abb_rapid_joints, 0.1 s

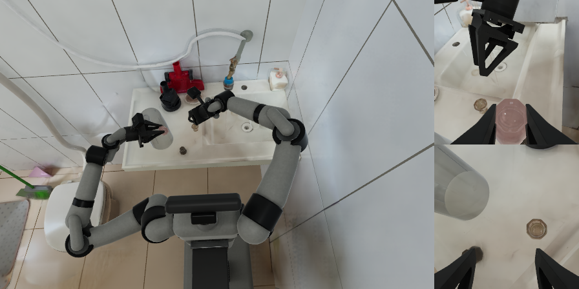R joints -100 28 -90 -88 119 34 -2, 460 59 162, 27 55 -79, 66 -70 -26, 49. L joints 43 79 84 -136 82 24 -62, 359 183 234, 32 -89 -31, -95 -29 -13, 23. Camera -142 -41 1028, 47 1 -88, -3 -100 -2
T_ROB_R: MoveAbsJ [-100.5,28.1,-90.4,-87.6,118.8,34.0,-1.8], vmax, fine, tool0;
T_ROB_R: g_MoveTo 49.2;
T_ROB_L: MoveAbsJ [43.4,79.2,83.7,-136.5,82.5,23.5,-62.2], vmax, fine, tool0;
T_ROB_L: g_MoveTo 22.9;

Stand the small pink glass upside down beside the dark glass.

T_ROB_R: MoveAbsJ [-96.5,23.0,-95.9,-88.2,114.4,25.5,8.8], vmax, fine, tool0;
T_ROB_R: g_MoveTo 49.7;
T_ROB_L: MoveAbsJ [50.8,76.7,83.8,-140.0,76.8,26.5,-58.2], vmax, fine, tool0;
T_ROB_L: g_MoveTo 0.0;
